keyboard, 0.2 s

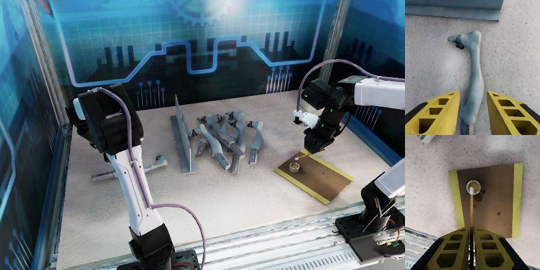R 347 625 752, -12 98 16, 80 0 60, 3. L -233 661 761, 47 83 29, 36 11 -92, 31. Camera 751, 0 60 80, 100 -1 0

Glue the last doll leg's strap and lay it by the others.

R> x3
